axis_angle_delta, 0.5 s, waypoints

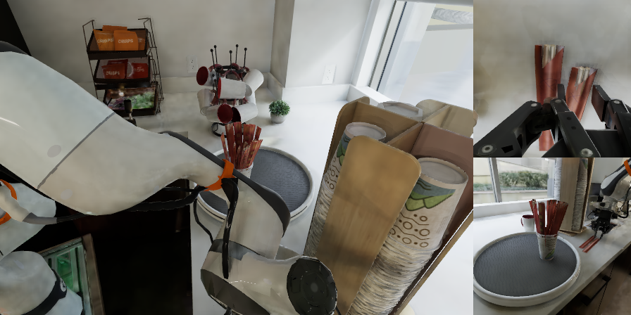R 434 -286 22, 8 40 -91, -98 21 1, 30. Camera 251 -504 633, 43 70 -57, 85 -53 0

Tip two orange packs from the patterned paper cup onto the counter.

position: 0.9 13.7 11.9; rotation: 0.08 -0.30 -0.95 31.9; gripper: 3.0
